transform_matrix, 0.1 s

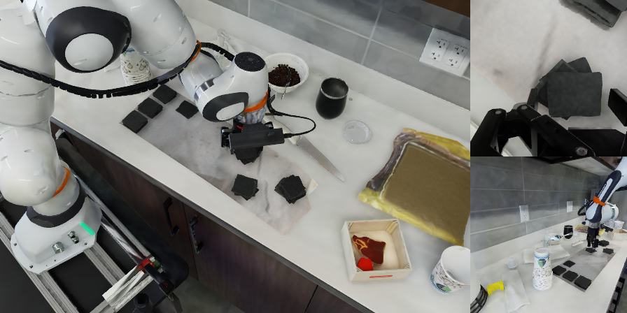R 474 -158 17, 0 0 -100, -81 59 0, 76. Camera -50 -661 1043, 39 41 -82, 72 -69 0
matrix: -0.585 -0.811 0.001 0.474 -0.811 0.585 -0.001 -0.158 0.000 -0.002 -1.000 0.017; gripper: 0.076

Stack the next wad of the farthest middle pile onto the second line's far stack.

matrix: -0.587 -0.810 0.001 0.472 -0.810 0.587 -0.003 -0.158 0.002 -0.003 -1.000 0.018
